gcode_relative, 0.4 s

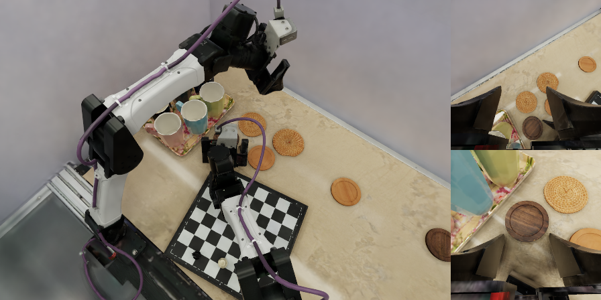R 414 222 19, 74 53 -42, 59 -81 0, 88. L 587 190 248, 74 -48 -47, -54 -84 -1, 88. Camera 142 -1 762, 32 27 -91, 62 -78 -1

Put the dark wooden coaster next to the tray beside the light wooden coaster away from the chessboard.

T1 G91 G1 X17.0 Y13.0 Z-4.8 A0.1 B-0.1 C-0.3 S88.6
T2 G91 G1 X0.0 Y0.0 Z0.0 A0.0 B0.0 C0.0 S88.6
